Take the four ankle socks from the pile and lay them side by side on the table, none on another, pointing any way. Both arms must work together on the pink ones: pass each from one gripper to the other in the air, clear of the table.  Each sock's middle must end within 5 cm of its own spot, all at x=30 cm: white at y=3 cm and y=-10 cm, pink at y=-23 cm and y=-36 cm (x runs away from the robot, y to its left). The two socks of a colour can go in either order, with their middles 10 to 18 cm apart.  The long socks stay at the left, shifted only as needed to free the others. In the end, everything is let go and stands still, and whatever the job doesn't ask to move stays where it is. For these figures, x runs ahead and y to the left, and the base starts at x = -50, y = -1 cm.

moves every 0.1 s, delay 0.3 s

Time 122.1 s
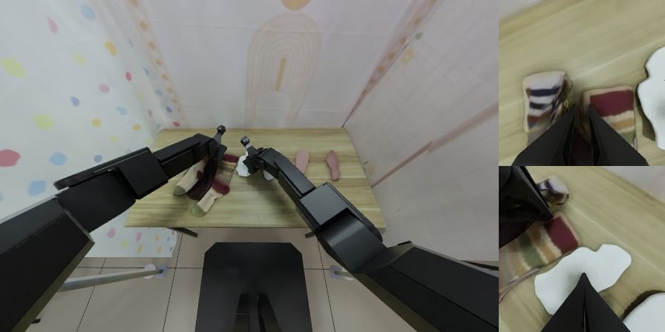C560 R497651342459581543574502567000e564597261 L466652352516593534591500459020e416572282

R501465500502502501506e509500497 L500479499499500500510
R515471493501507502518e515505486 L504471501502501499515
R529479487501510501517 L502469503503501499510
R527486483501509502510 L502474501502501499506
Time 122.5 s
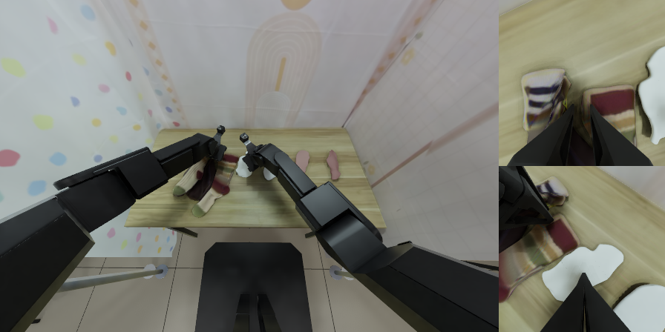C560 R498645342464583542575500566000e565598260 L466652351515594532591499459027e415571282

R527486484501510502517 L504474490504499499515
R530481488502511502517 L505471480506497498515
R529481489503510502510 L508474474506499497508
R531483487502510501517 L510482465505499497515
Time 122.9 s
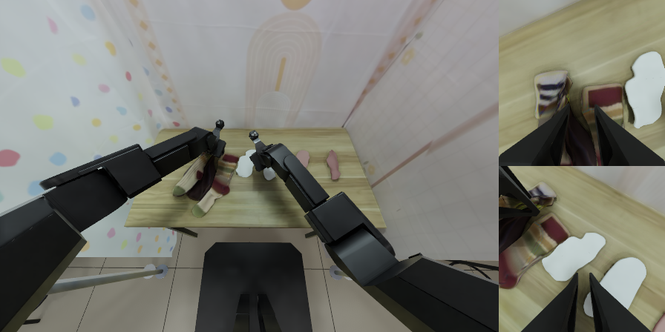C560 R508639337470584545583500556020e570600253 L466643351514593533592500461041e411569281

R532483486502511501516 L511482462505498497514
R529482488502510501510 L510480465505499497508
R530483487502511501518 L509478466506499497515
R530482488502511501517 L508479467506498497514
